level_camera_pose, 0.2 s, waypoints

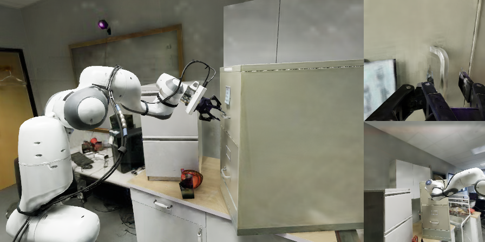R 182 214 932, 83 55 2, -55 83 1, 40. Camera 752, -1 24 97, 100 5 0
R546553483583555502445583501040

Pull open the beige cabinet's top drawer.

R548554485583556502444583499000
